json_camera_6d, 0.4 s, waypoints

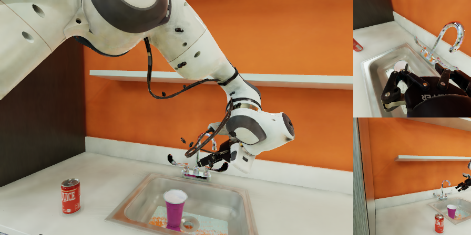R 119 180 707, -52 47 71, 77 -9 63, 88. Camera 548, 5 -99 -15
{"arm": {"position": [0.119, 0.180, 0.707], "rotation": [-0.364, -0.877, 0.314, 0.772, -0.095, 0.629], "gripper": 0.088}}

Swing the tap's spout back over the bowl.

{"arm": {"position": [0.189, 0.112, 0.783], "rotation": [-0.320, -0.812, 0.488, 0.861, -0.034, 0.508], "gripper": 0.088}}
